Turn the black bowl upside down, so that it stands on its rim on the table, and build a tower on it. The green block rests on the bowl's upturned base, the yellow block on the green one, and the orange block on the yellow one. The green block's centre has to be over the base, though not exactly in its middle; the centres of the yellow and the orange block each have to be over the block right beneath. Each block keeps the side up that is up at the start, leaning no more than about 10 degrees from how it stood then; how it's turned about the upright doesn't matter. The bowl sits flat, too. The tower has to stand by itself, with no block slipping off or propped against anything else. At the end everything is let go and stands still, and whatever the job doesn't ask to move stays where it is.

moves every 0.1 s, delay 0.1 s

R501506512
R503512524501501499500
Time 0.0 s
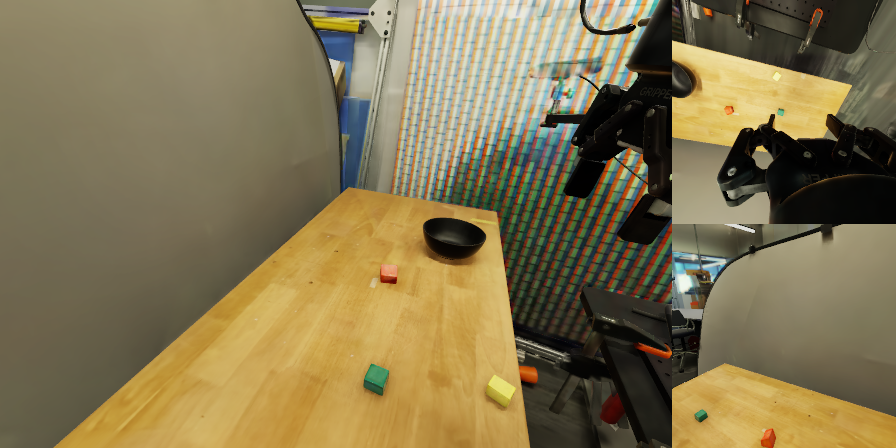C527 R561533315491599505481504402083e678427290

R504518537501502499495
R504521546502502499495
R504523550502502499500
R503524550502502499495
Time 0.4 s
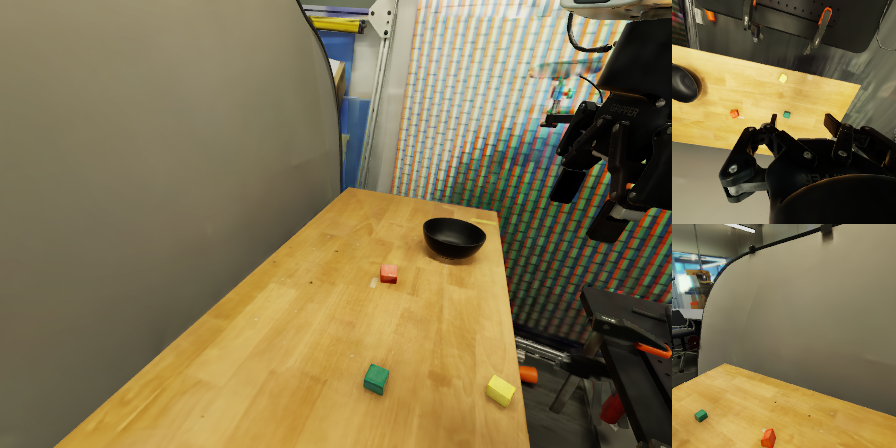C527 R563538325493600506477505403077e674426291

R503524549503502499495
R503524548503503498500
R501518537502502499500
R501518537502502499495
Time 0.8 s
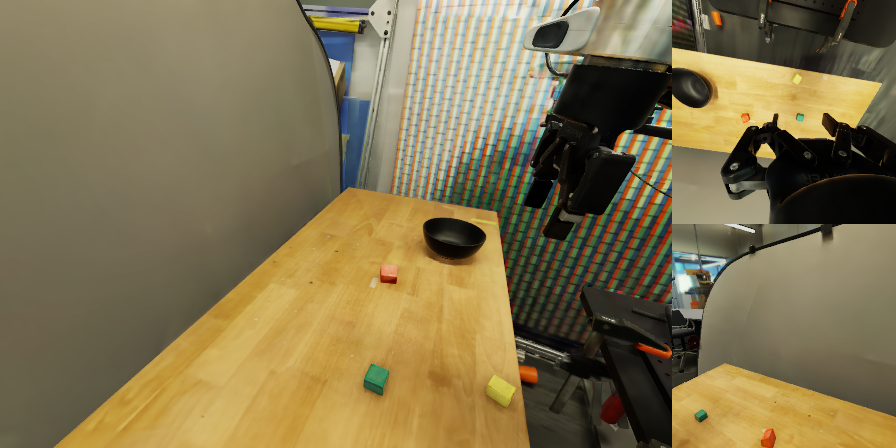C527 R566545338495600508473507404072e668424294

R500518540503502499495
R500519545503502498500
R499515538503502498500
R498516540503502498494
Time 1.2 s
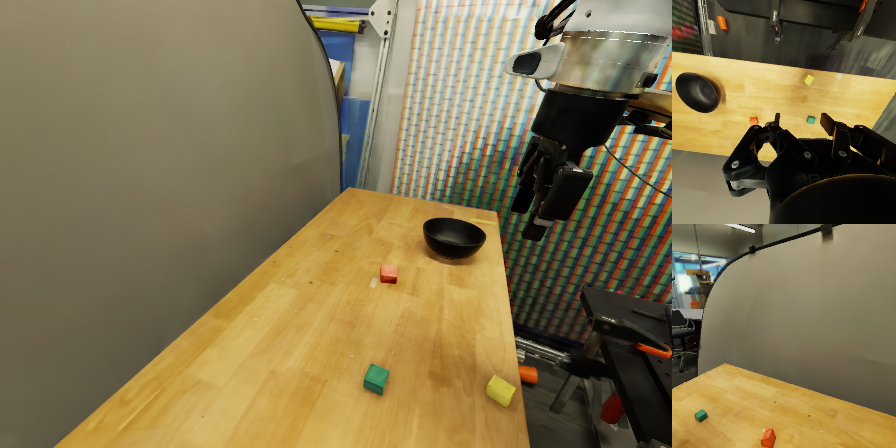C527 R568551349498599510470509405067e660423298

R498518542503502498494
R499520547503503498500
R498517539502503499500
R498518540502504498495
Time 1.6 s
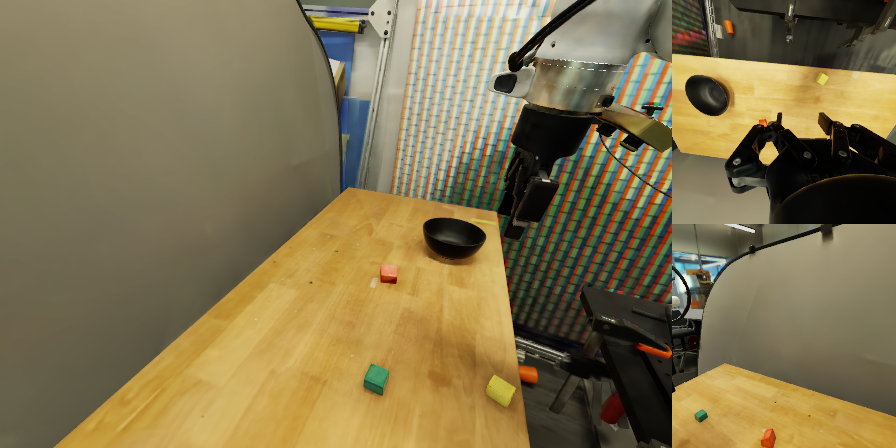C527 R569556360500599512467511406061e653423303

R498519542503504498495
R499520547504505498500
R498517539503504499500
R498519540503504499494
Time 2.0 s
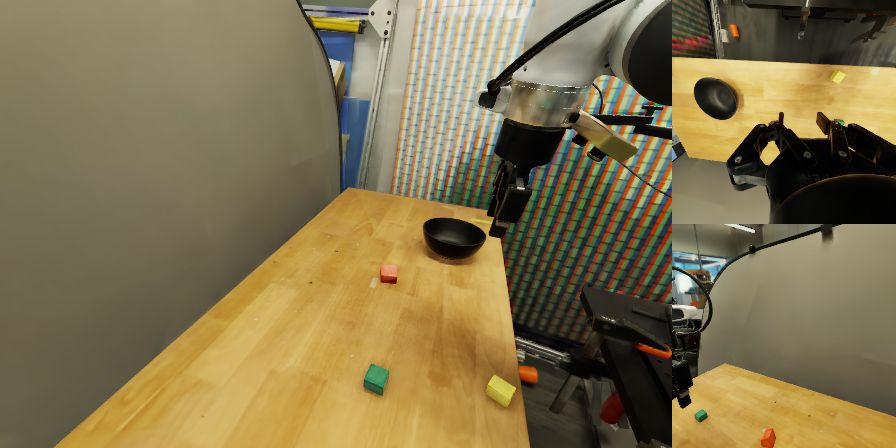C527 R570561369502599514464514408056e647424308

R498520542503505498494
R499522547504505498495
R498518539503504498500
R498520541503504499495
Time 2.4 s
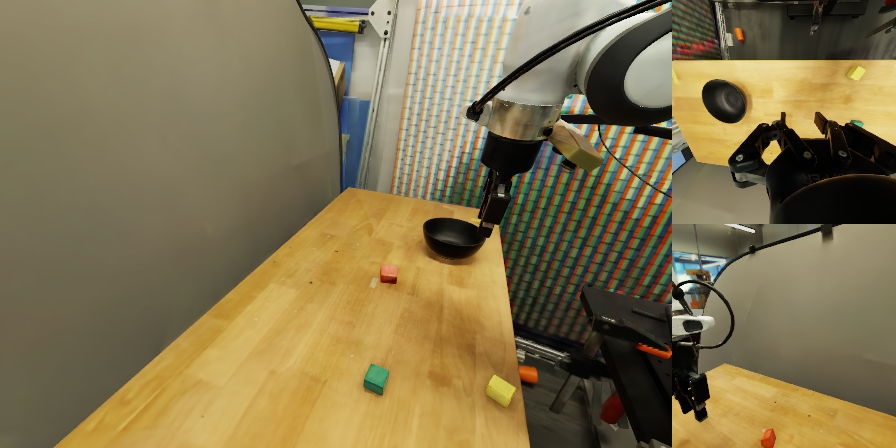C527 R572567379505599515461516410050e640426315

R498521542503505499495
R499522547504505498500
R499518540503504499500
R499520541503504499495
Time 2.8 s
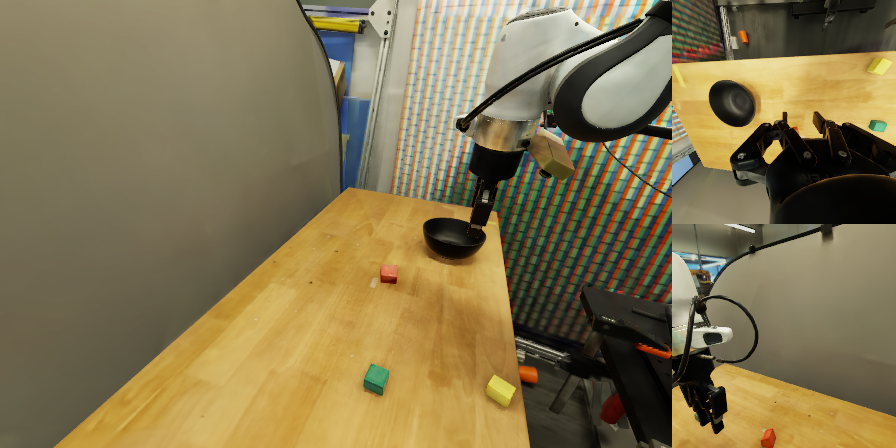C527 R573572389508598517457518411045e634429322

R499522543504504499495
R500524547504504498500
R499520539503504499500
R499522541503504499500
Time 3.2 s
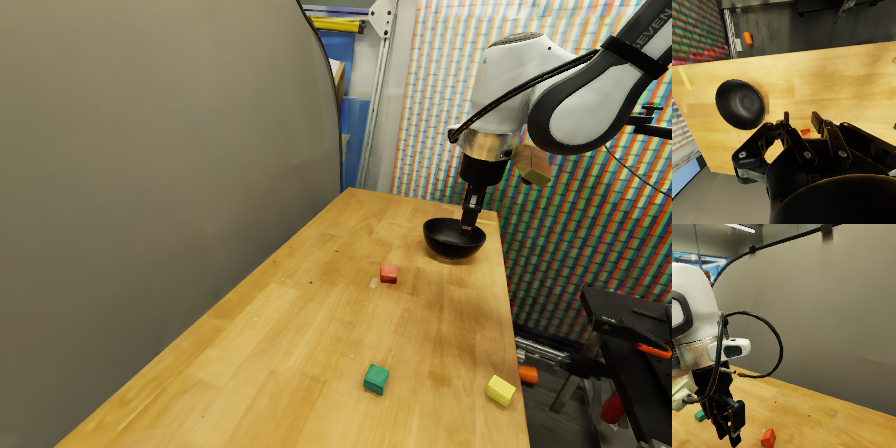C527 R575578399510598518454521414039e629433329

R499522542503503499500
R500523543504503499500
R499521540504502499500
R499520534503502499495
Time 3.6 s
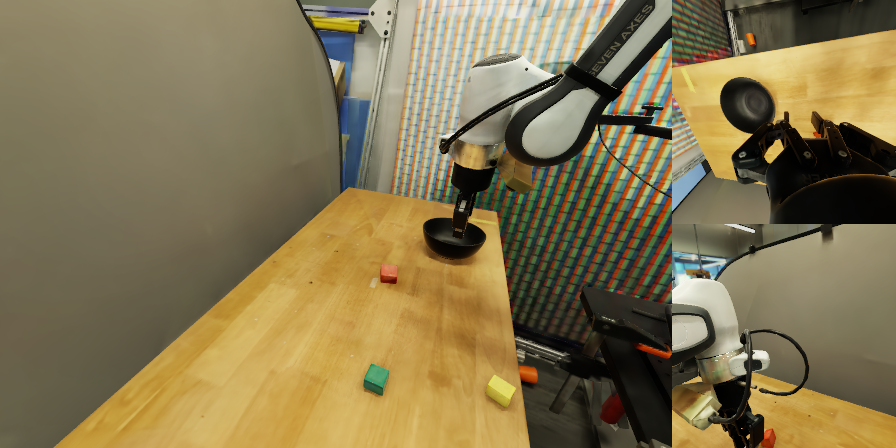C527 R576585410513597519452523415039e623439336

R498518529503501500495
R498515525
R498512522
R499509519502501500500
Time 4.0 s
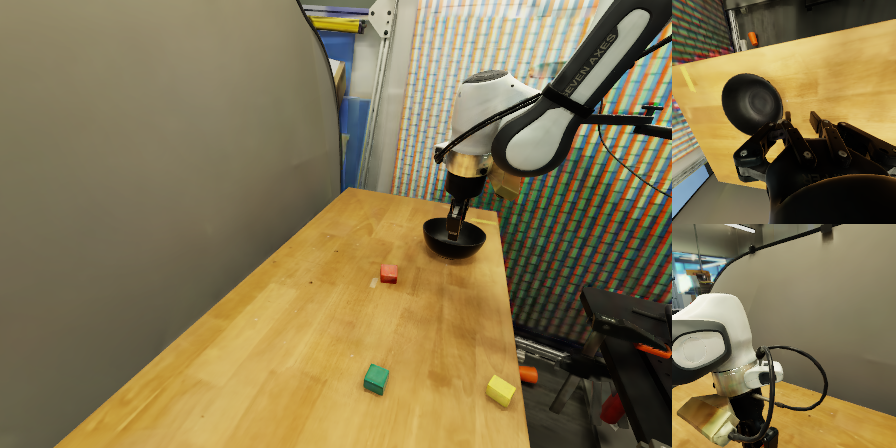C527 R576590415513597519451523416034e620443340

R499507518
R498506517
R499506516
R499507515
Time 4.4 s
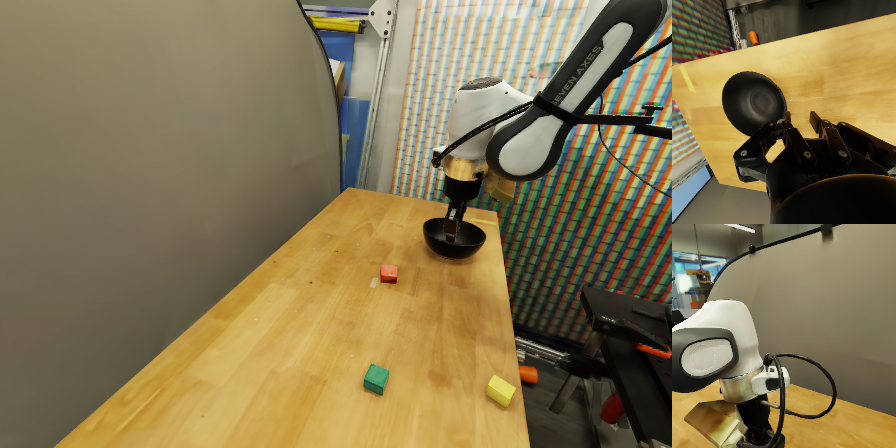C527 R577592417514597519450524417034e619445342

R499505513
R498503512
R498501510
R498500509
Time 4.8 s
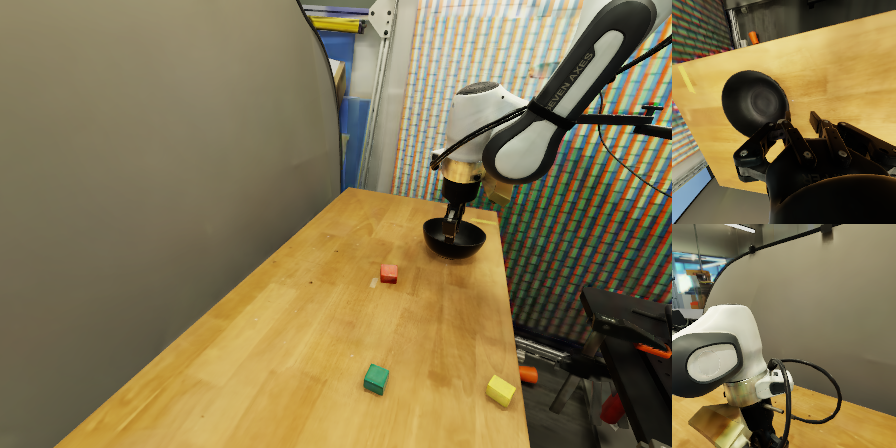C527 R577593418514597519450524417034e618446343

R498499508
R498499508
R499499507
R500500505
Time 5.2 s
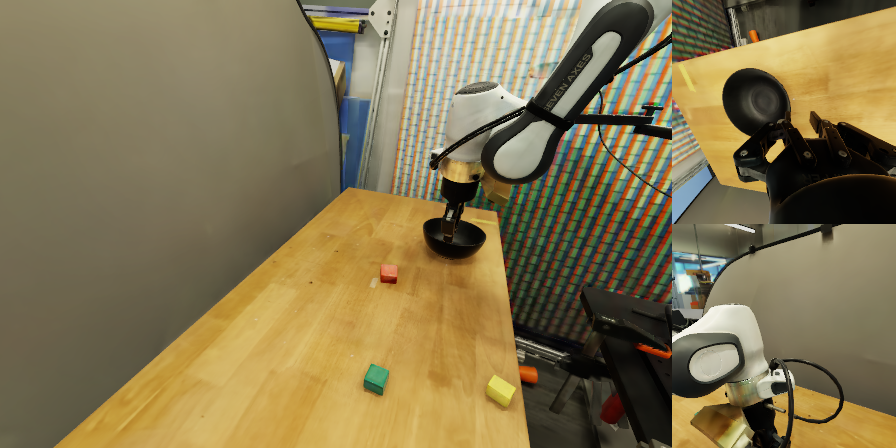C527 R576593420513597520450524417034e618446344

R500500503
hold
hold
hold
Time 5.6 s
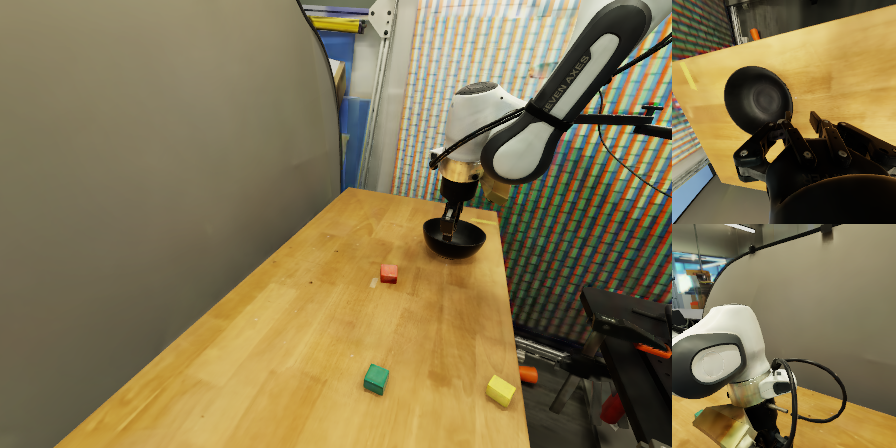C527 R576593421513597521450525417034e618448345

hold
R502510506
R505519513
R506531515
R506539515
R504538512
R502535509
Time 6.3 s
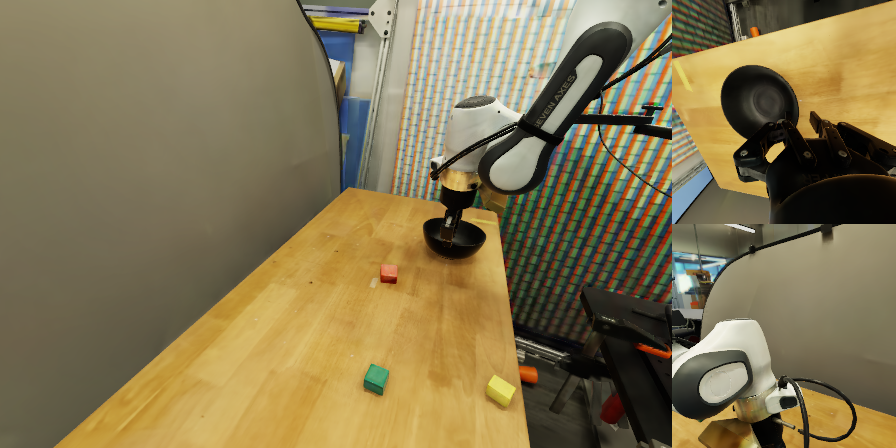C527 R579602424513597521450524417034e616452349

R500523507
R499513505
R498505504
R498500503
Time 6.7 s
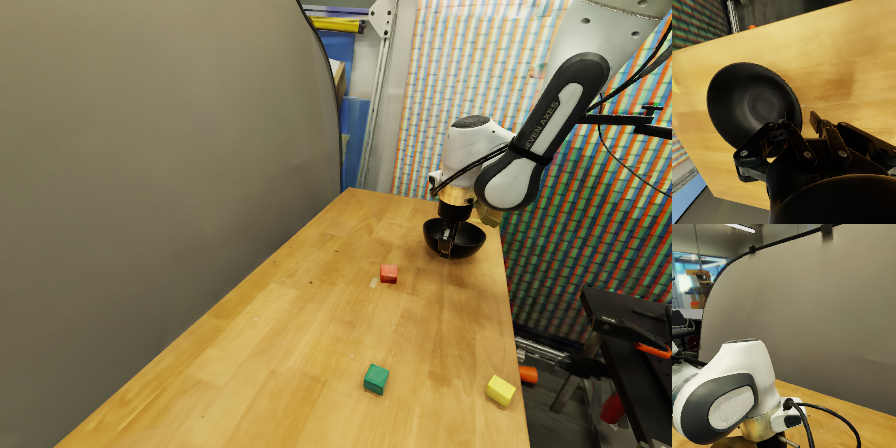C527 R579609426513597520451524416034e613457352

R499499502
hold
R500500500501501500465
R500500500501501500465
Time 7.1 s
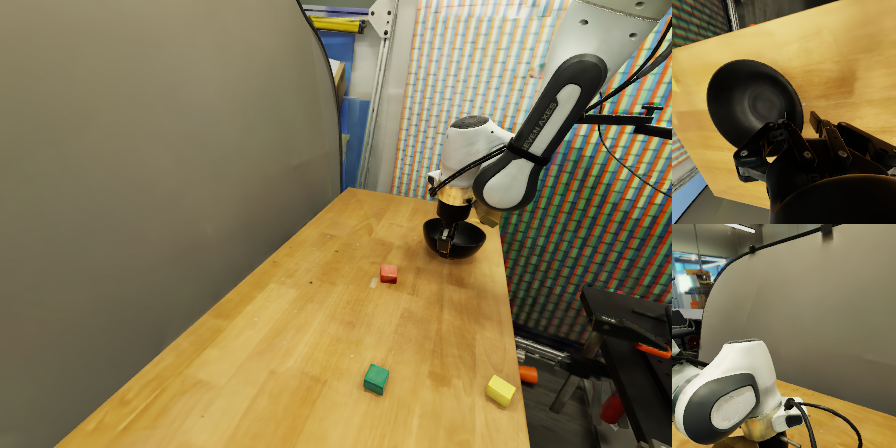C527 R579608426513597521451524416032e613458352

R500500500500501500468
R500500499500501500477
R500500499500501500486
R500500499500501500495
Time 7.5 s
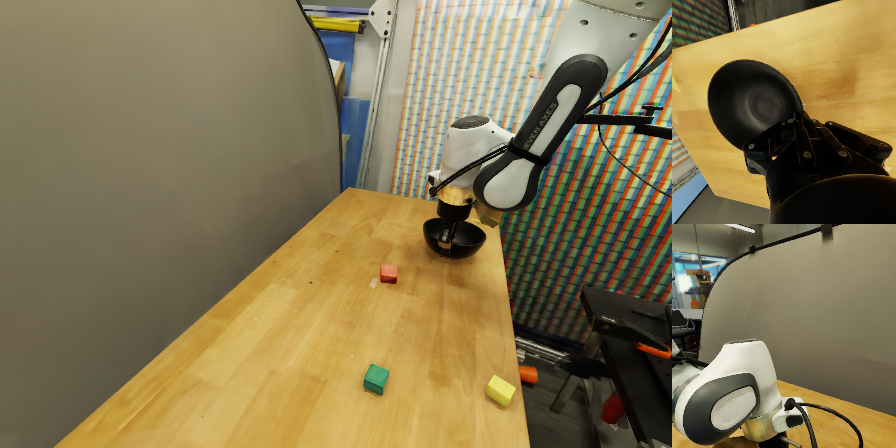C527 R579608426513597521451525417004e613458352

hold
hold
hold
hold
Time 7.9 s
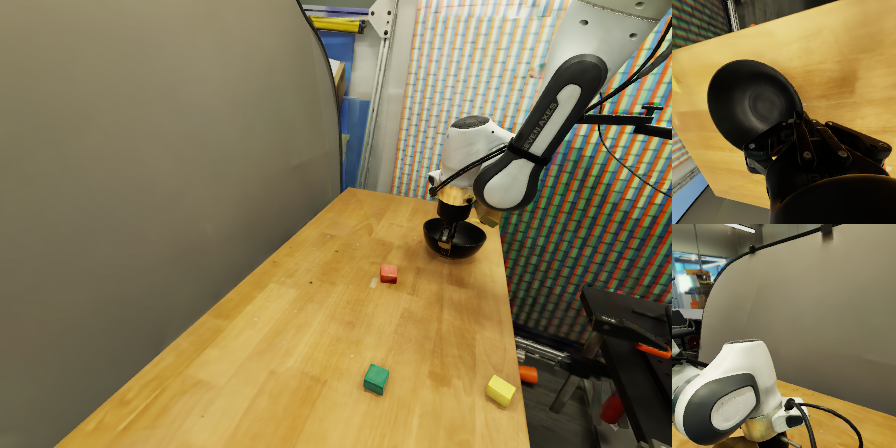C527 R579608426513597521450525417004e613458352

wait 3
R500490499
R500480499
R500468499
R501456499
R503461496
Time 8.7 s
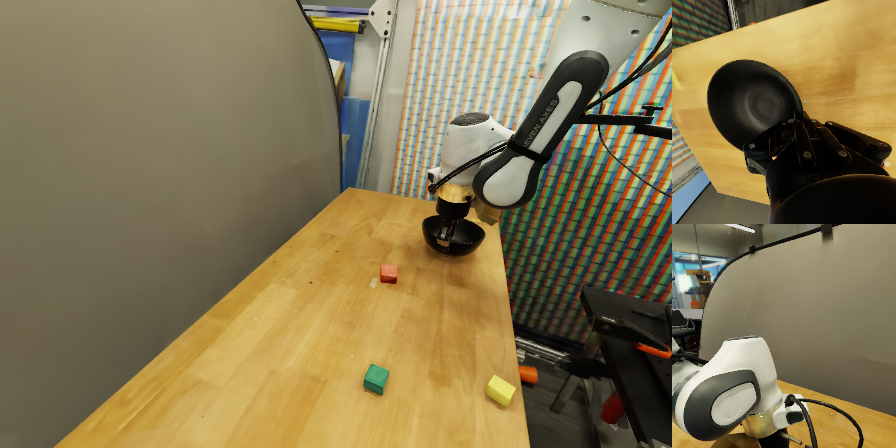C527 R578604428512597522450525417004e614456351

R505470493
R506482490
R506490489497499498496
R506493490497499498496
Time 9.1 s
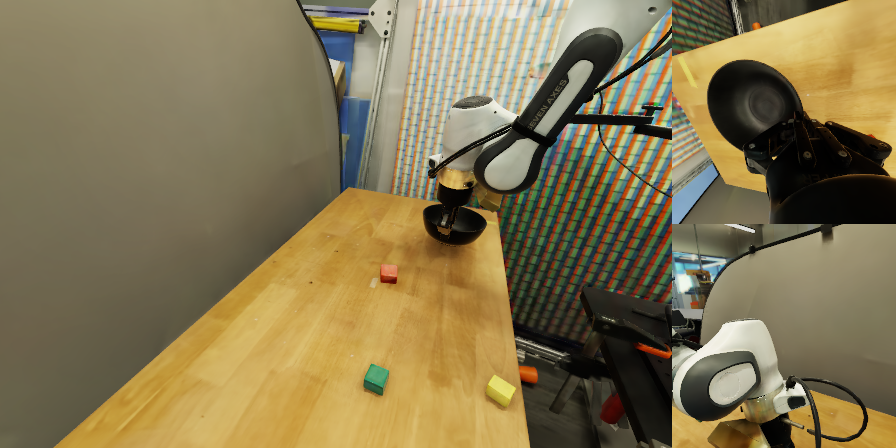C527 R578599428512597523449526418004e616452349

R505493491498499498496
R503492493
R502492495
R501495497
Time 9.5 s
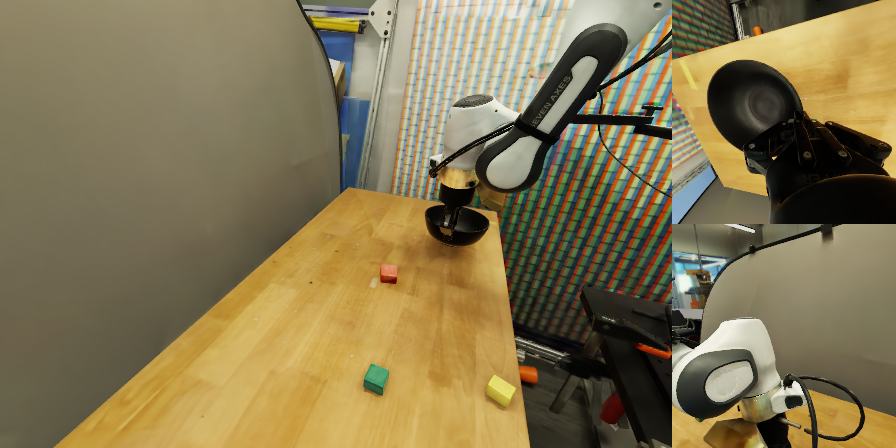C527 R579597426514597522450526417004e617451348

R501498499
hold
R500502501
R499502501
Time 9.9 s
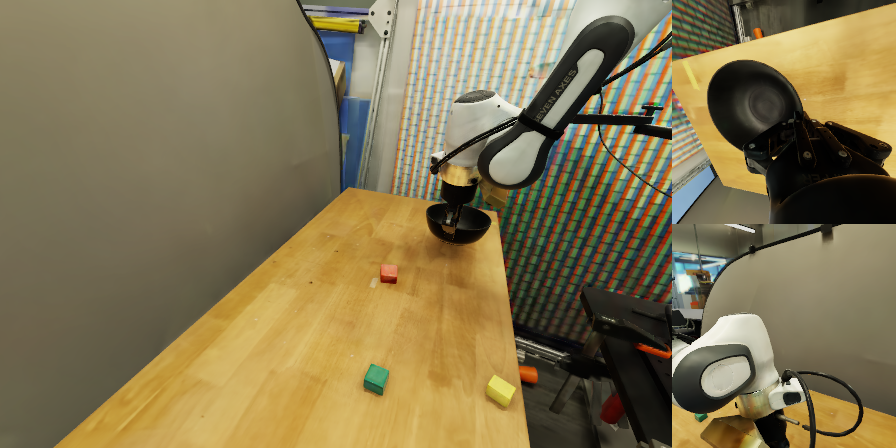C527 R579597426514597522451526417004e617450347

R499502501
R499502502
R499502502
R499502502
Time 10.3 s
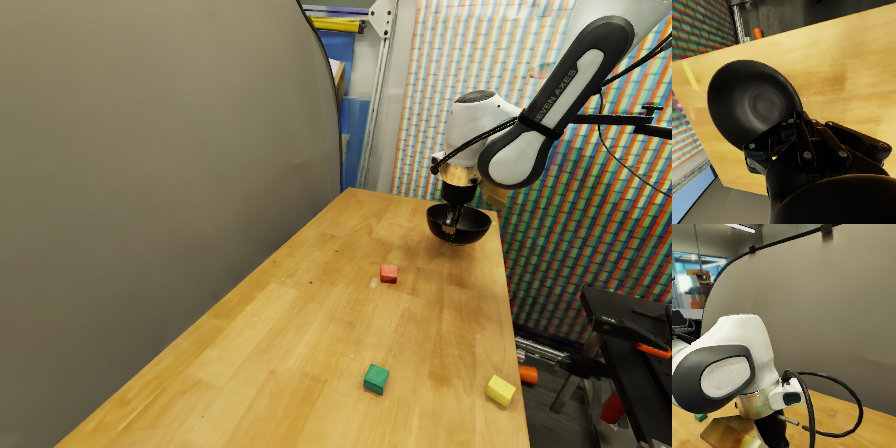C527 R579597426514597521450525417003e617450347

R499502502
R499502502
R498496500495500503496
R497491498491500506496
R495481494486500509496
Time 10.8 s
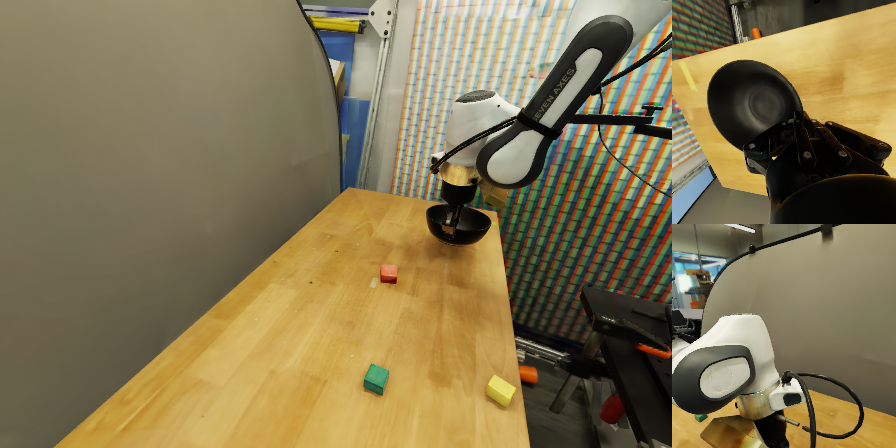C527 R578597425512598518449521416003e620449348

R495472492482499511496
R493465486480499512496
R491463481479499513496
R488465474479499513496
